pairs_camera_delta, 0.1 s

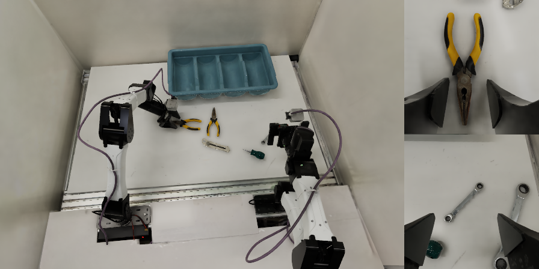R 318 -14 948, 1 -62 78, 100 -6 -6, 85. L -119 -62 1115, 86 36 37, -15 86 -49, 54. Camera 979, -1 -47 -88

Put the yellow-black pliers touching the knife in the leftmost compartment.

R: position x=+0 y=+0 z=+0 | L: position x=+0 y=+0 z=+7 rotation rx=+1.3 ry=-0.3 rz=-0.3 grip=-1
